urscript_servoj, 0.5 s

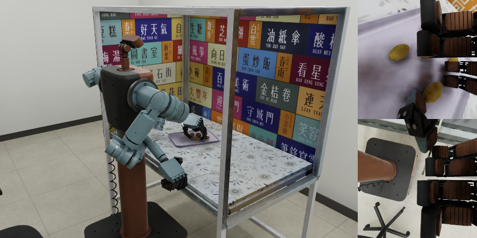R joints 57 -107 35 89 -83 -119 -63, 72 -327 -7, -2 46 -89, 25 86 44, 0, tips -71 -82 98, -68 -97 102, -39 -86 79, -14 -82 62, 5 -92 53. L joints -106 -109 -104 46 -83 -53 -40, 505 35 20, 13 11 -99, 83 -56 5, 52, tips -75 74 108, -80 134 114, -58 149 113, -12 83 62, 8 92 53. Camera -723 -1440 851, 56 76 -34, 81 -59 0
servoj([1.0010, -1.8627, 0.6078, 1.5472, -1.4408, -2.0849, -1.0927]) # right
rq_move(255) # right
set_thumb([-0.071, -0.082, 0.098]) # right
set_index([-0.068, -0.097, 0.102]) # right
set_middle([-0.039, -0.086, 0.079]) # right
set_ring([-0.014, -0.082, 0.062]) # right
set_little([0.005, -0.092, 0.053]) # right
servoj([-1.8506, -1.8992, -1.8140, 0.8060, -1.4446, -0.9243, -0.7004]) # left
rq_move(164) # left
set_thumb([-0.075, 0.074, 0.108]) # left
set_index([-0.080, 0.134, 0.114]) # left
set_middle([-0.058, 0.149, 0.113]) # left
set_ring([-0.012, 0.083, 0.062]) # left
set_little([0.008, 0.092, 0.053]) # left

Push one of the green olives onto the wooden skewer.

set_ring([-0.014, -0.081, 0.062]) # right
servoj([-1.8720, -1.8708, -1.7677, 0.7560, -1.5143, -0.9059, -0.6731]) # left
rq_move(160) # left
set_thumb([-0.074, 0.074, 0.108]) # left
set_ring([-0.012, 0.082, 0.061]) # left
